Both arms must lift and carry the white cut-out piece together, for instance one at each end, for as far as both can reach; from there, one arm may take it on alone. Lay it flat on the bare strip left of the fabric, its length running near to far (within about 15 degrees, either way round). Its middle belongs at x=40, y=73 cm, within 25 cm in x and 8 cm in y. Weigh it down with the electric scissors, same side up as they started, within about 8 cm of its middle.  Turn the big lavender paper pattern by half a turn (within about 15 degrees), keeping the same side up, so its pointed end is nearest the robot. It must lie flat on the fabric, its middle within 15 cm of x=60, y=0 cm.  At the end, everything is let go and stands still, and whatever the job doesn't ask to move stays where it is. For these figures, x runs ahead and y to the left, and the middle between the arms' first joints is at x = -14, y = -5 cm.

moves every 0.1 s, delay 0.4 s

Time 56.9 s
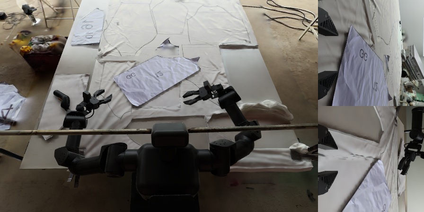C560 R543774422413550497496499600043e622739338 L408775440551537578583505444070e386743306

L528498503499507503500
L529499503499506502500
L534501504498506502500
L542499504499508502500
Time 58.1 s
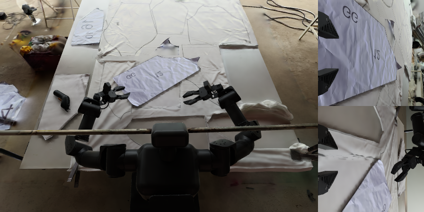C560 R543774422413550497496499600043e622739338 L443776445563548561566508426059e393746321

L527499503
L527499504500502500494
L533502505499501500494
L541502504499502499500
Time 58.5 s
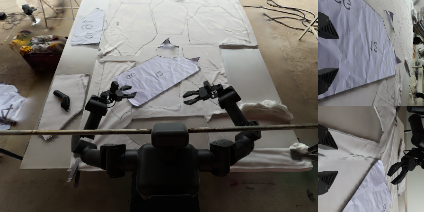C560 R543774422413550497496499600043e622739338 L455776446565548559564507424059e397750325

L528500502
L527501503499502500500
L533502505
L541502505499502499500
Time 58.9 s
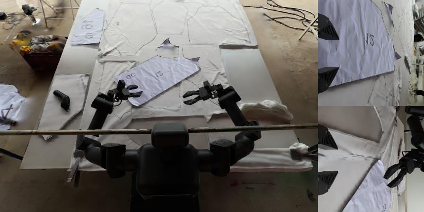C560 R543774422413550497496499600043e622739338 L467776448566549557563506422053e402752330

L527502502
L526502503499501500495e518507510
L531503505498500500495e522508512
L539501504
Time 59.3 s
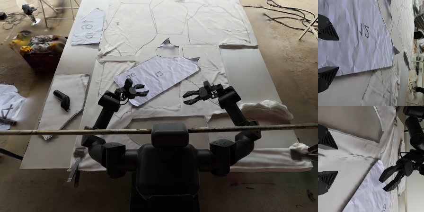C560 R543774422413550497496499600043e622739338 L479777450568549555561504421053e408754335

L525502504
L521504502499501500500
L519504503
L520504503
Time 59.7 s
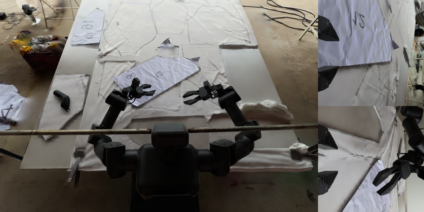C560 R543774422413550497496499600043e622739338 L491777452568550554561502421049e415756339

L516504502499500500500
L512503501
L510502501
L508502501
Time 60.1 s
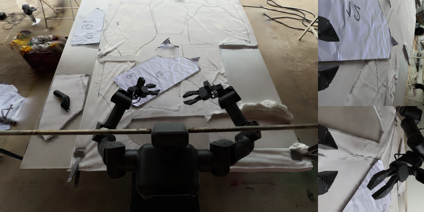C560 R543774422413550497496499600043e622739338 L498779453569550553560501420049e420757342

L508502500
L507502501499501500500
L507502501
L506501501
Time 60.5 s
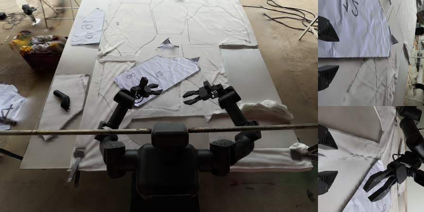C560 R543774422413550497496499600043e622739338 L502780453569550552560501420049e422757344

L506501500
L504501500
L502501500
hold
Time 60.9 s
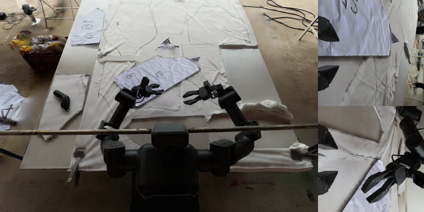C560 R543774422413550497496499600043e622739338 L504780454569551551560500420049e424757345

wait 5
L501507500
L500513500
L500517499
L499515499
L500511499
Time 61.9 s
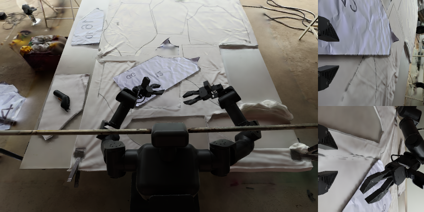C560 R543774422413550497496499600043e622739338 L505781454569550552560500420049e425758345

L500509499
L500508499500501499500
L500508499
L499509498
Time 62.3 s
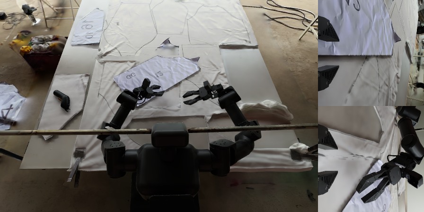C560 R543774422413550497496499600043e622739338 L505786454569550552560500420049e425758344

L500507498
L500506499
L500504499499500500460
L500503499499500500460
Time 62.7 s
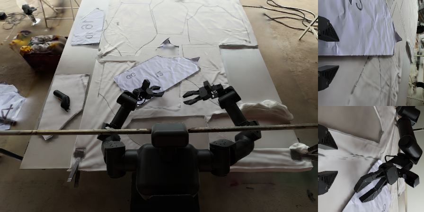C560 R543774422413550497496499600043e622739338 L505788454570550552559500419049e426759344

L500503498499500501460
L501504498499501501478
L500504498499500500491
L499503499499500500492
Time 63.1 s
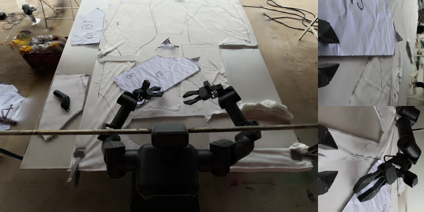C560 R543774422413550497496499600043e622739338 L505788454570549552559500420022e426759344

L500502499499500500492
L500502499
L500502499
L500502499
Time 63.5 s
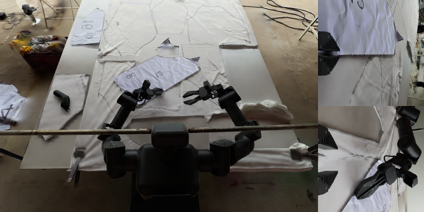C560 R543774422413550497496499600043e622739338 L505789454570550551559500419009e425759344

L500502499
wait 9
L491496489500505500492
L482490478500509500492
L478488479501509501492
L479489479502509500492
L478490477502511499492
L477492477502510500492
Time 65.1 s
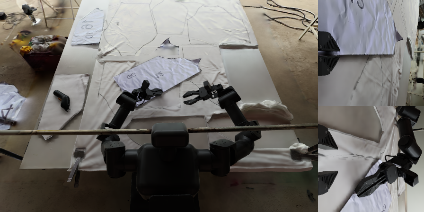C560 R543774422413550497496499600043e622739338 L502788449573551545553499415009e422758342

L477492479502511500492
L477492477502513499492
L479494483502510499491
L479495484502509500492
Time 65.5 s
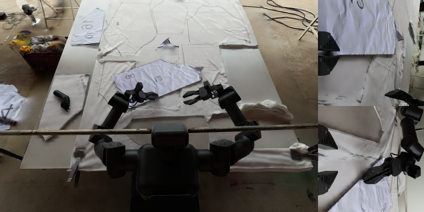C560 R543774422413550497496499600043e622739338 L493787439579551534541498409009e413755338

L481496483502510500491
L481497486502509500491
L488497493502506500491
L490496496502505499492
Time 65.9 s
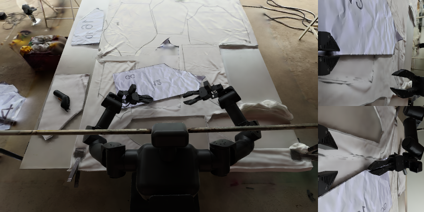C560 R543774422413550497496499600043e622739338 L485786429584551520525498403009e407753336

L491496495502505499491e501501500
L491497496502504500491
L494494497503504499492
L495495498503503499492
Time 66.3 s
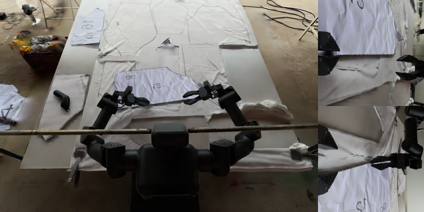C560 R543774422413550497496499600043e622739338 L479787423586551511514498401009e405751335

L495495500502502500491
L495495500502502500492
L495495500502502500492
L496496499502503500491
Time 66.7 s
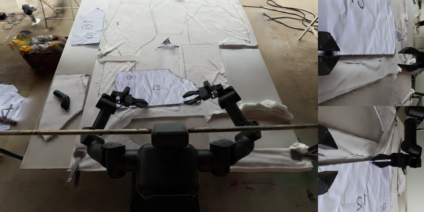C560 R543774422413550497496499600043e622739338 L476788421586550506508498400009e405751335

L496496500502502500491
L498496502
L500496502
L500495502
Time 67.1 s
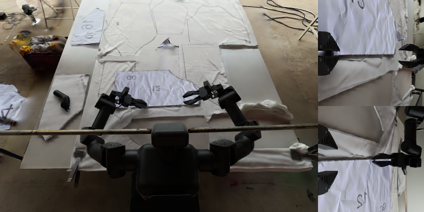C560 R543774422413550497496499600043e622739338 L474788419586551503505498400009e405751335

L500495502
L500496502
L500497502
L500497502
L500498501
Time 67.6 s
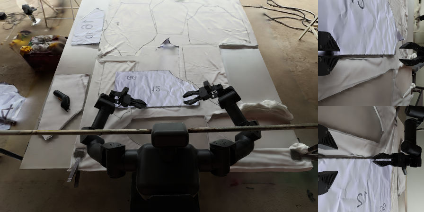C560 R543774422413550497496499600043e622739338 L474788419586551503504498400009e405751335

hold
hold
hold
hold
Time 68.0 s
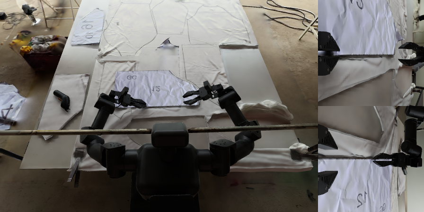C560 R543774422413550497496499600043e622739338 L474787419586551503504499400009e405751335

L500500500500500500527
L500500500500500500527
L500500500500500500523
L500500500500500500510
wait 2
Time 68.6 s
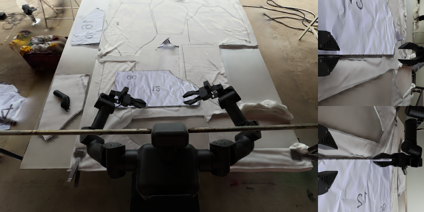C560 R543774422413550497496499600043e622739338 L474787420586551503504499400029e405751335

hold
hold
L497485500500500495505
R500501500 L494470500501500491505
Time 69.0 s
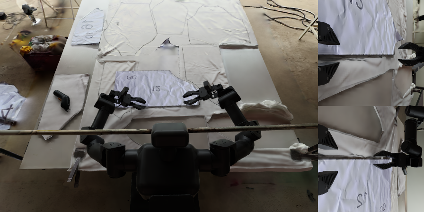C560 R543774422413550497496499600043e622739338 L474786419587549503504499400036e404750335

R500502500 L491467500501499491500
R500503500 L487480500501492495500
R500504500 L482491500500485498500
R500504499 L481498497500483500500
R500504499 L485499496500483500500
R500505500 L487500496500483500500
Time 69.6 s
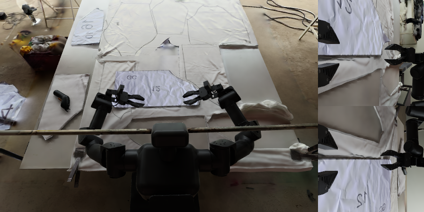C560 R543774422413550497496499600043e622739338 L471776420591540509509501400039e401750331

R501505500 L487501496499483500500e487499465
R500505500 L489502496499483500500e490499466
R500505500 L491501497500482500500
R500505499 L492502499499483501500
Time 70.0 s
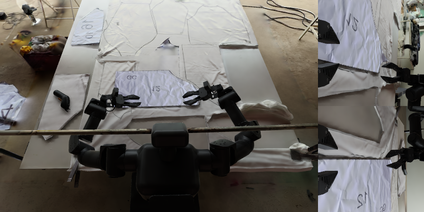C560 R543775422413550497496499600043e622739338 L463774421586540533535501407040e393748318

R501504499 L494502499499483500500
R501504500 L494501502499483500500
R501505500 L495502503498483500500
R500505500 L496500506499483500500
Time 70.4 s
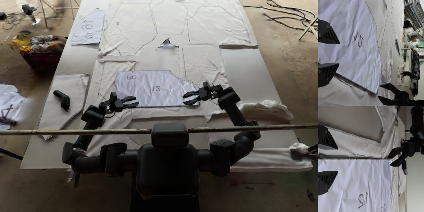C560 R543776422413550497496499600043e621739338 L459774422574540554559501419040e389747306

R500505500 L497500506499483500500
R500504500 L495500507499483500500e514520493
R500505500 L494499508499483500500e517523496
R500505500 L492498510499482500505
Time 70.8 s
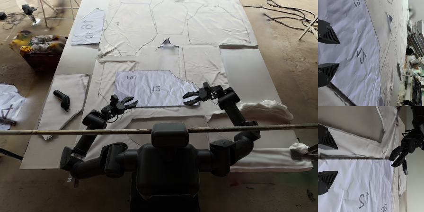C560 R543777422413550497496499600043e621740338 L455775424557541571578500437040e389749299

R500505499 L491496512500483500505
R500504499 L491495513500484500500
R500504500 L492497511499487499500
R500504500 L495497510500490499500
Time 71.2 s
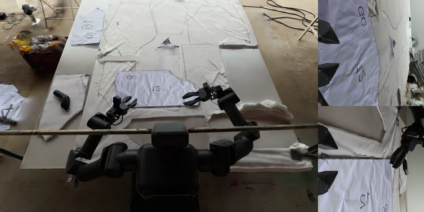C560 R543778422413550497496499600043e621740338 L451775429533543584593500463042e395757298

R500503500 L495498508500492500500
R501503500 L498499506499494500500
R501503500 L498499505499495499500
R500503500 L499499505500496499500
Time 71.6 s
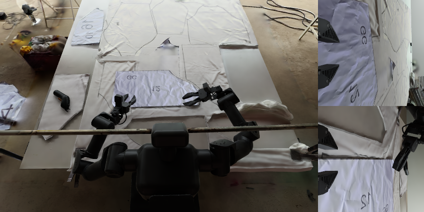C560 R543779422413550497496499600043e621741338 L446774434517543589598500481044e401762300

R500503499 L498501504499496500500
R500502499 L498501504499496500500
L498500504499496500500
R500501500 L499502503499497500500
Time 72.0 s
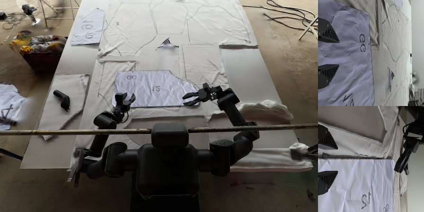C560 R543779422413550497496499600043e621741338 L445773436510544589599500489044e404765303

L501501502
L501502500
L501502500
L501502500
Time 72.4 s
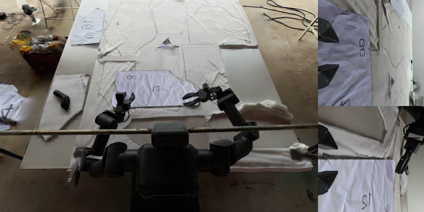C560 R543780422413550497496499600043e621741338 L443772437505544589600500494044e406766304

L501502500
L501502500
hold
hold
hold
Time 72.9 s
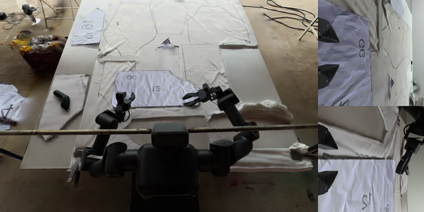C560 R543780422413550497496499600043e621741338 L444773437505545589600500494044e406766305

hold
R500508500
R500513500
R500515499
R500512500
R500510500
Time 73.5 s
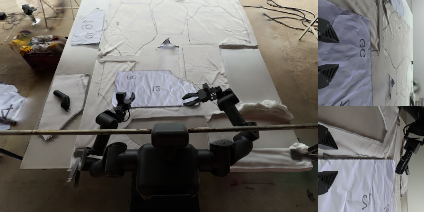C560 R543780422413550497496499600043e620741338 L444773437505545589600500494044e407766305

R499508500
R499507500
R500506500
R500506500
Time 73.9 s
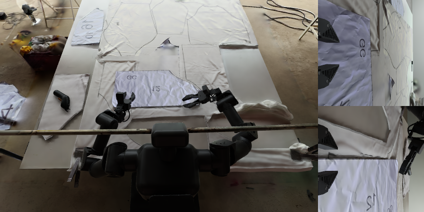C560 R543786422413550497496499600043e619743338 L444773437505545589600500494044e407766305

R500506500
R499505499
R499502499499500500460
R499500500499500500460
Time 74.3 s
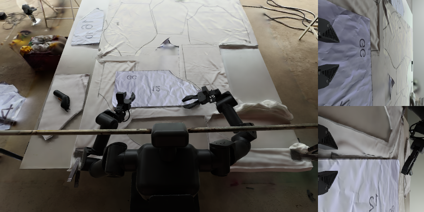C560 R543788422413550497496499600043e618744338 L444773437505545589600500494044e407766305

R499500500499500500464
R499500499500499500482
R500500499500499500492
R500500500500500500492
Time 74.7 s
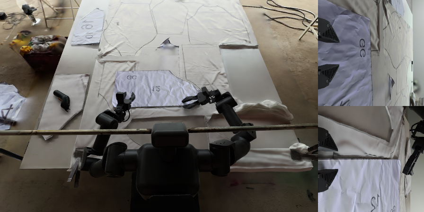C560 R543789422413550497497500600017e618744338 L444773437505545589600500494044e407766305

R500500500500500500492
hold
hold
hold
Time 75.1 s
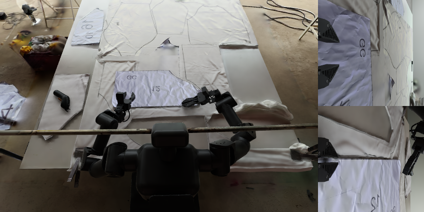C560 R543789422413550497496500600009e618744338 L444773437505545589600500494044e407766305

hold
R489493493500506500492
R479486485500513500492
R484489483500508500492
R484496480500508500492
R479498481500514500492
R473498474499514500492
